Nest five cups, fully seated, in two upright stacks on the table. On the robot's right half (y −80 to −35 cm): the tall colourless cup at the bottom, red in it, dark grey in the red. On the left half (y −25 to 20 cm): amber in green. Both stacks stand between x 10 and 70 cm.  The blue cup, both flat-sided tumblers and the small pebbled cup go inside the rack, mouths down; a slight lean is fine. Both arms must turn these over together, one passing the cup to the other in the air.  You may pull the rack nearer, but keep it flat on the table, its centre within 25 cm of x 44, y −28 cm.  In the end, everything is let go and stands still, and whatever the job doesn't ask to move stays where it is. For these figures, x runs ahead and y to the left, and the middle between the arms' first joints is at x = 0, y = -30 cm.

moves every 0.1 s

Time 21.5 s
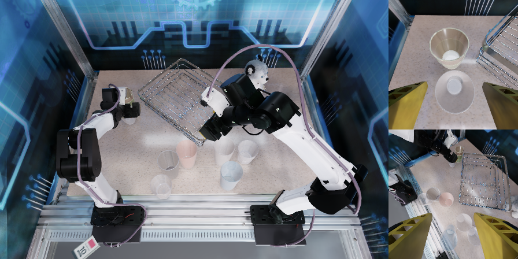C559 R509655351445576534555502584070 L419716407497572570600500504092

R525473527513515508500 L500491502
R530488523512517507500 L501493502
R530493519514517508500 L501497501
R524494514515516510500
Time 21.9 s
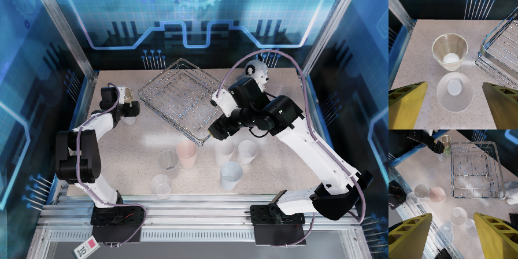C559 R519664354454580539566501575070 L419714407497570571600500504092

R519491515516516511500
R511483517516513511500
R506481519516511511500
R502479519516509511500
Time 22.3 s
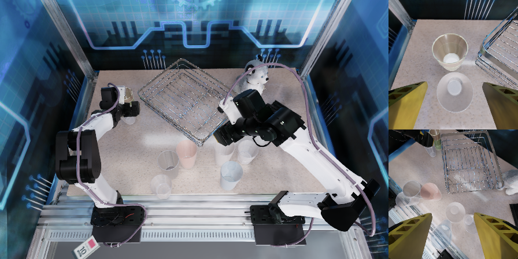C559 R524672354459580543573501568070 L419714407497570571600500504092

R502480516515508510500
R500473515516506510500
R498471515515504510500
R496471514515502510500
